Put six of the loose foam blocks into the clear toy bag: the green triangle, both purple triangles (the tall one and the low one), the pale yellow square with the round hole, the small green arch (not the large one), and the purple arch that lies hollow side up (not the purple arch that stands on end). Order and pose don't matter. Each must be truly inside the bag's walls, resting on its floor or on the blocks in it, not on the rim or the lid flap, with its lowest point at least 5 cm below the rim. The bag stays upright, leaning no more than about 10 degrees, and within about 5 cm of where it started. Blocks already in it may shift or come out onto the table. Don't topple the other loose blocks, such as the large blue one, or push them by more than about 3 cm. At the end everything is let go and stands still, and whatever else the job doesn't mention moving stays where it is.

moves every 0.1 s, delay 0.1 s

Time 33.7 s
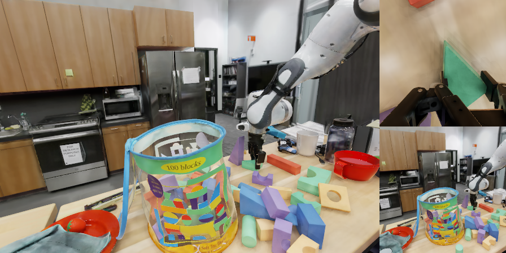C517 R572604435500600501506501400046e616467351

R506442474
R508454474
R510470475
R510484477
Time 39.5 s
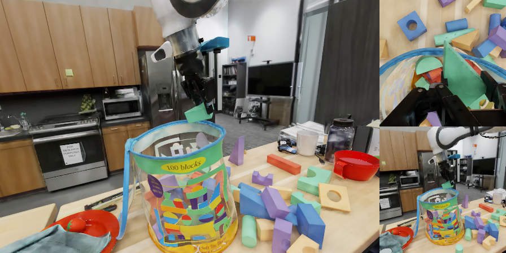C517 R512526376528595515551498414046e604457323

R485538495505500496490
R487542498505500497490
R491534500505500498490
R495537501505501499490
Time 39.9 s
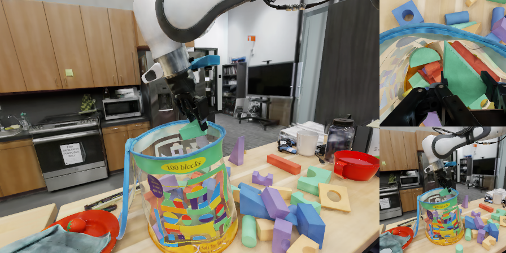C517 R507539373532594515553496416046e599460326

R498539502505501500490
R500543503505502500490
R502547503505502499490
R503549504505502499490
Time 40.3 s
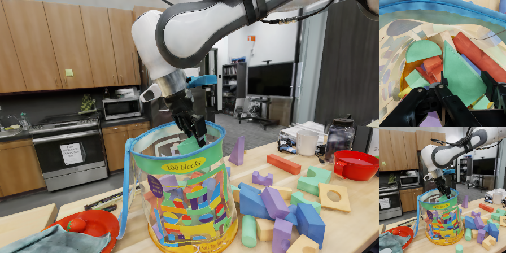C517 R505551372532594515554496416046e597462329

R503547505505502500490
R504543506505501500490
R504538506505501500490
R504529506506501500490
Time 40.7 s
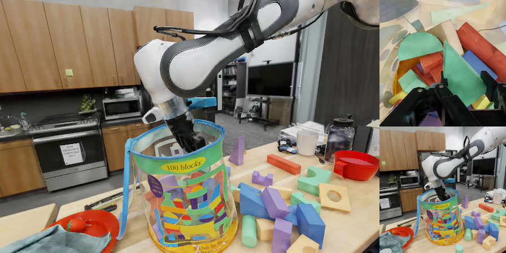C517 R505563371532594515554495416046e595464332

R504521506506502500490
R504514506505502500490
R504508506505501500490
R503504506505501500520
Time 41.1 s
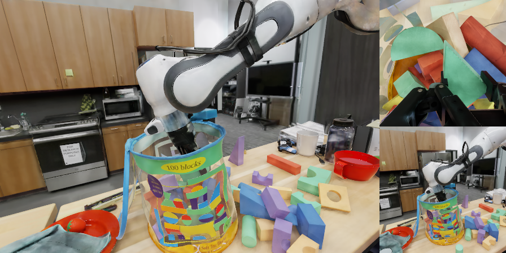C517 R506570371532593515553495415046e593466333

R503502506505501500520
R503501506505501500520
R503501506505501500513
R503501506505501500500
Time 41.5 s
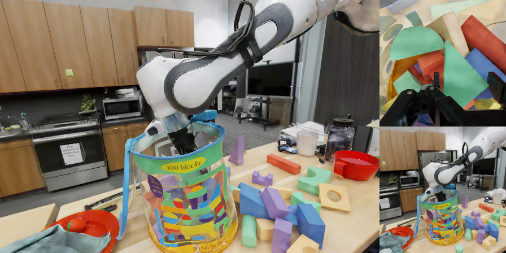C517 R506571372532593515553496415064e593466333

R503501504505501500500
R503500502503501500500
R502499500
R502497500
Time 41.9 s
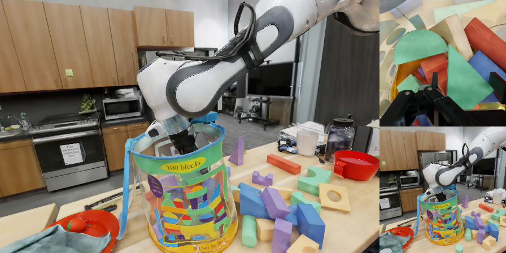C517 R506572373532593518552499415066e593466333

R502496501
R502496501
R502497500
R501476499
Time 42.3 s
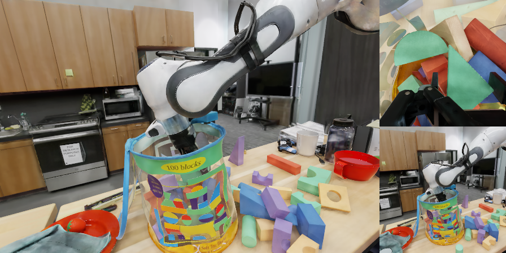C517 R506571373532593519552499415066e593465333

R501455499
R501435498498500502500
R501423496495499504500
R501419494491499507500
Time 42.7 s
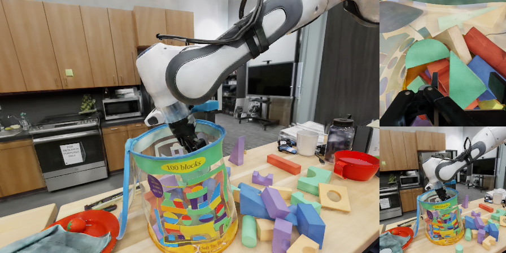C517 R506560374530593521552503414066e596463329

R502420494489499509500
R500421497488498510500
R498422499488498511500
R489426506487498511500
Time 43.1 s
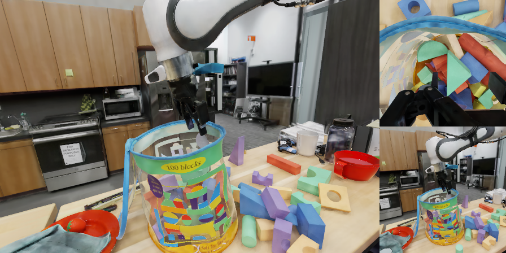C517 R506536374520596517551504414066e603457323

R481429512487498511500
R473442519487497510500
R467455523487497509500
R462467527486497509500
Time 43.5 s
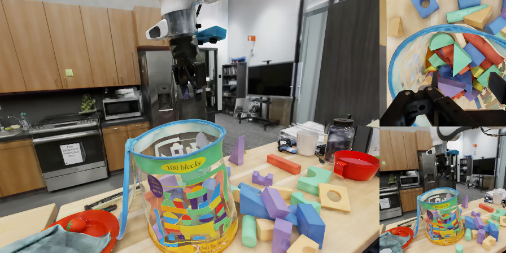C517 R502514378509599513550506414066e605456323

R458475530485497509500
R465487522487497506500
R475496513488497504500
R484502506491497501500
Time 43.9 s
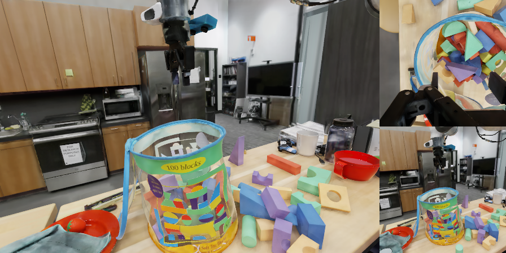C517 R494505386501600507550505414066e599461330

R490503502493497500500
R493502500494497500500
R496502501495497500500
R496501503496498500500
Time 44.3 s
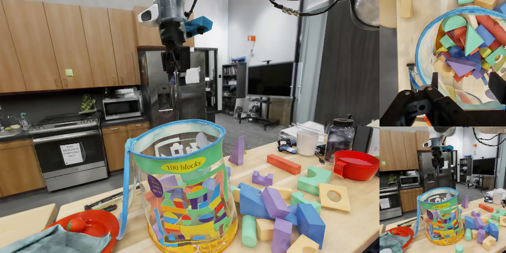C517 R492505385501600503551502414066e596464334

R497500505497498501500
R497497505
R499496503
R500496501
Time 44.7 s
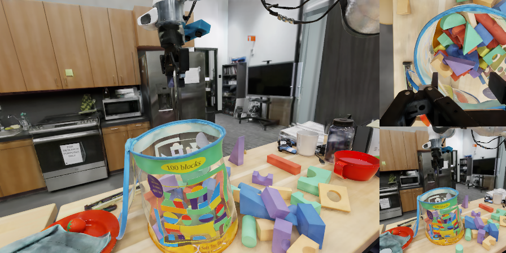C517 R491506386501600499553499415066e594467336

R501497500
R502498499
R503500500
R503501500
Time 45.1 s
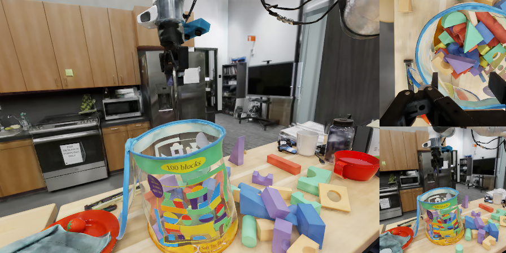C517 R490505386500600499553499415066e594467336

R503501500
R503501500
R502501499
R502501499
R502501499
R502500499
hold
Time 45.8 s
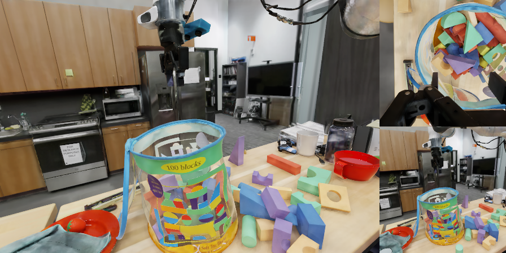C517 R491506386500600499553499415066e594467336

hold
hold
hold
hold
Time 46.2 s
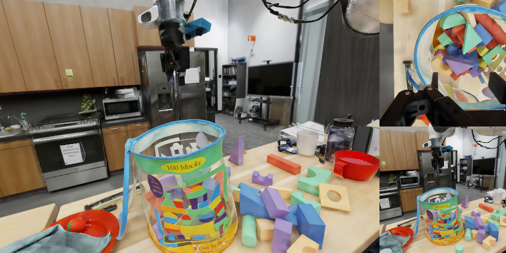C517 R491505386501600500553499415066e594466336

R499501501
R498501502
R498501501
R498500501
R498500501
hold
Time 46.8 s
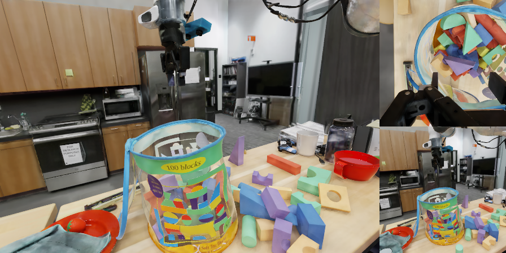C517 R491505386501600500553500415066e595466336

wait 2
R501503504500503500500e500501501
R505510514500509500500e501501503
R512521529500518499500e505500505
R523534546500528499500e508499507
R535545559499538499500e512498509
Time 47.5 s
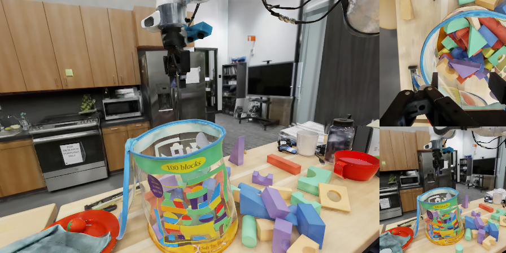C517 R494510394501600501542501409066e596466337

R548554569498547499500e517496510
R562558574498554499500e521494509
R575559576499558500500e523492507
R585557572499561501500e526490504
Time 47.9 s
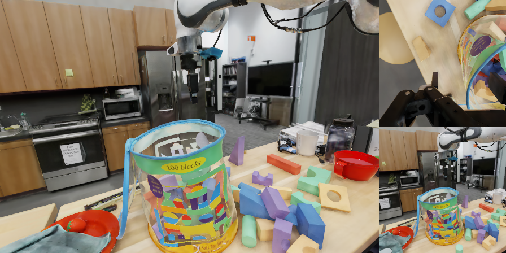C517 R507525416502600501501501400066e599467341

R592554565500562501500e527489501
R595548555500560502500e526488499
R591542543500556502500e524488496
R581534531500549502500e520489494
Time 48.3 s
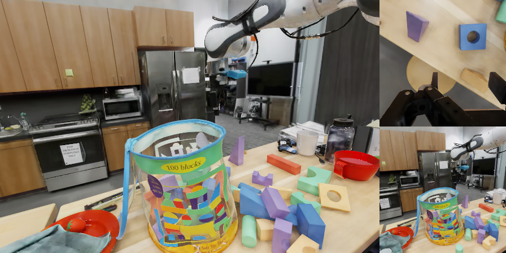C517 R540544444502600500438502422066e607465345

R564526518500540502500e516490493
R539516506499528502500e510492493
R515507496499517502500e505494493
R499501491499509502500
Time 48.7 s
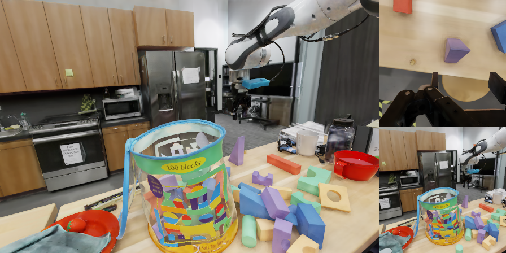C517 R559551451501600501417501445066e611464345

R491499489499504502500
R490498490
R490499491
R490499492
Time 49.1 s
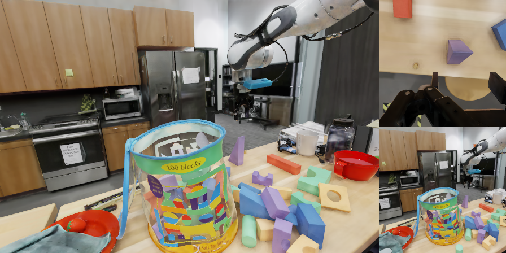C517 R560551451501600500414501448066e612463344

R491500493
R494500495
R498500498
hold
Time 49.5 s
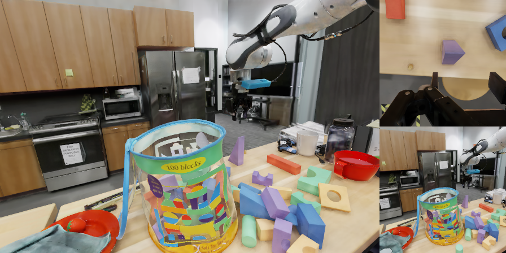C517 R557551449500600500414499449066e612463343

R502500501
R502500501
hold
hold
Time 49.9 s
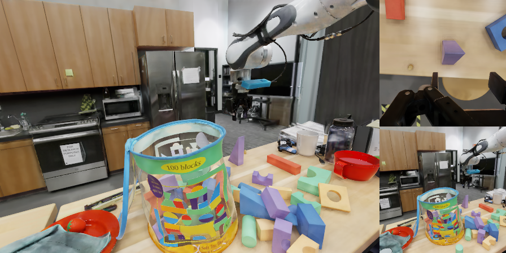C517 R558551449499600500414499450066e612463343

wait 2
R500515500
R500530500
R500543501
R499540502
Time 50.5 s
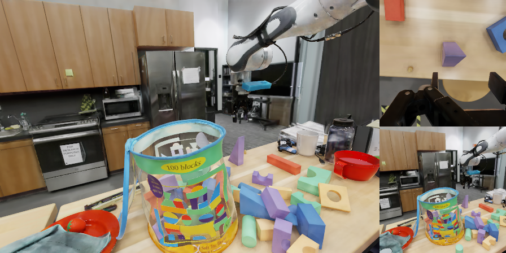C517 R558555448500600499414499450066e611463344

R498543504501500500500
R497545505
R497549505
R497550505
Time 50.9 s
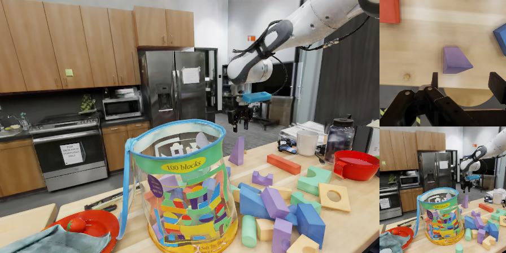C517 R558566447500600500413500450066e611465346

R497548505
R497538505
R496529505
R496518505500500500460
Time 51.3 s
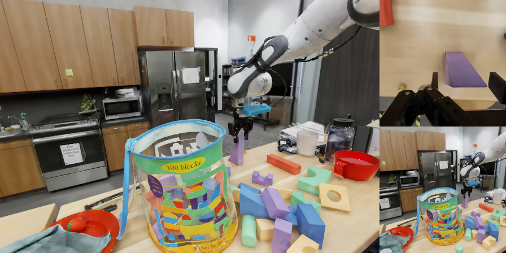C517 R559580447500600499413500450066e609467349

R496510506500500500460
R496505506501500500460
R496504506501500500460
R496504506501500500460
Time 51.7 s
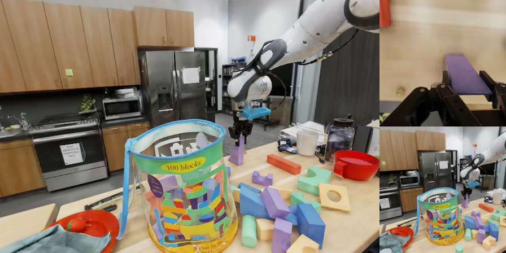C517 R559581447500600499413500450036e608468350

R496504506501500500464
R496504506501500500465
R496504505501500500465
R496504505
